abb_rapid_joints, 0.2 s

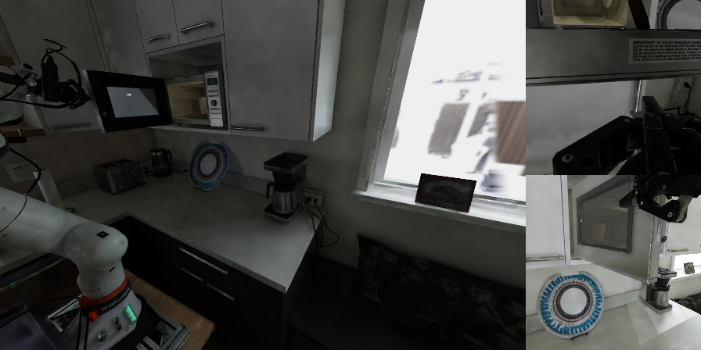R joints 7 -37 47 -103 -35 125 -27, 295 460 672, 96 9 -27, -27 -3 -96, 0. Camera -137 -681 646, 81 46 -36, 49 -87 -2
MoveAbsJ [7.3,-37.0,47.2,-103.2,-35.3,124.7,-27.5], vmax, fine, tool0;
g_MoveTo 0.0;

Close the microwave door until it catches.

MoveAbsJ [8.2,-37.8,45.4,-104.0,-35.0,125.3,-27.9], vmax, fine, tool0;
